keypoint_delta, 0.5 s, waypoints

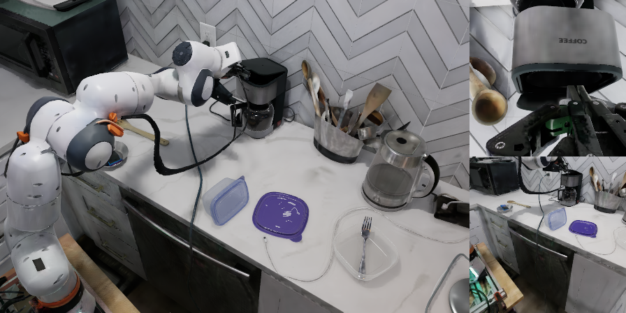R 38 769 1180, 52 59 62, -76 0 64, 0. Camera 1055, 0 70 71, 100 0 0

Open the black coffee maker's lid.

R539466537515469513508470518
